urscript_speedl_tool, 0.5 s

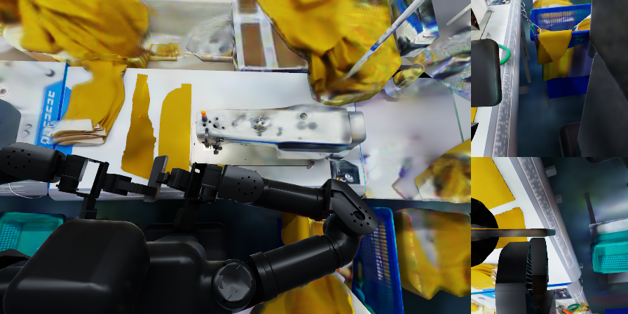R -183 787 101, -69 71 14, -69 -70 18, 9. L -213 811 61, 70 70 -14, -69 71 14, 94. Camera 930, 7 97 22, 100 -7 0

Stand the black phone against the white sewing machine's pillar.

speedl(in_tool([0.000, 0.000, 0.000, 0.00, 0.00, 0.00]), a=5) # right
rq_move(255) # right
speedl(in_tool([0.007, 0.024, -0.097, 0.00, 0.00, 0.00]), a=5) # left
rq_move(0) # left
